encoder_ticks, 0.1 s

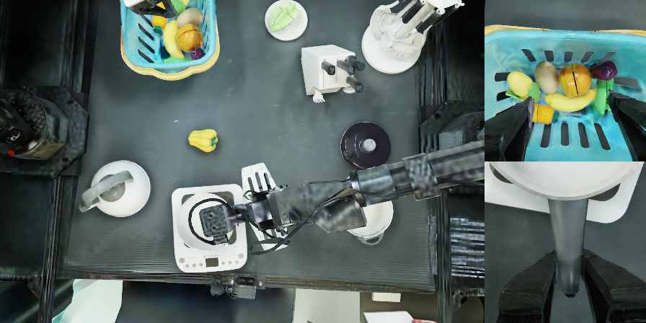R joints 16 24 0 1 58 0, -143 -16 64, -5 12 -99, 96 29 -1, 14. L joints 45 -7 24 -17 52 41, 238 166 172, 9 -42 -90, -98 -20 0, 70. Camera -119 21 706, 10 0 -99, 4 -100 0
2236,2319,2044,2057,2706,2049,14,2557,1971,2318,1857,2640,2511,70

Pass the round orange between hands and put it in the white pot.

2236,2329,2020,2053,2731,2046,0,2557,1971,2318,1857,2640,2511,70
